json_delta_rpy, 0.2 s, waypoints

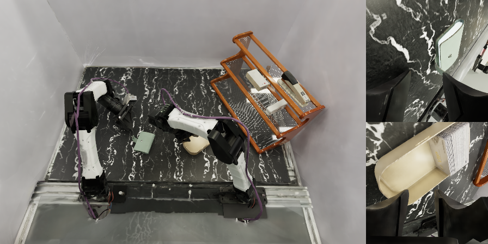R 245 -83 91, 38 -45 -81, 27 -78 56, 39. L 318 229 33, -28 -69 -66, -28 -60 75, 46. Camera -179 -40 931, 51 0 -86, 1 -100 1

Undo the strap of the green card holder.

{"right": {"position": {"x": 22.3, "y": 2.5, "z": 12.1}, "rotation": {"roll": 8.9, "pitch": -3.7, "yaw": -13.3}, "grip": 0.43}, "left": {"position": {"x": -11.0, "y": -23.6, "z": 11.9}, "rotation": {"roll": -4.4, "pitch": 4.2, "yaw": 2.6}}}
